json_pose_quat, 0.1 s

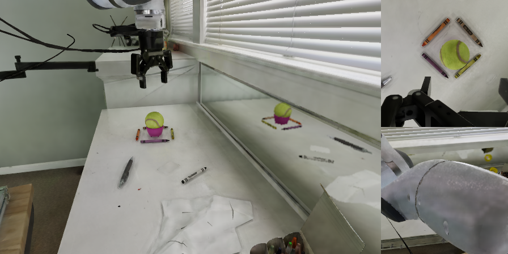R 521 275 173, 1 2 -100, 91 42 2, 88. Camera 286 -483 344, 40 84 -37, 90 -43 0
{"arm": {"position": [0.521, 0.275, 0.173], "rotation": [0.002, -0.537, -0.843, -0.012], "gripper": 0.088}}

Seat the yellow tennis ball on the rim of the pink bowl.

{"arm": {"position": [0.523, 0.265, 0.206], "rotation": [0.001, -0.538, -0.843, 0.000]}}
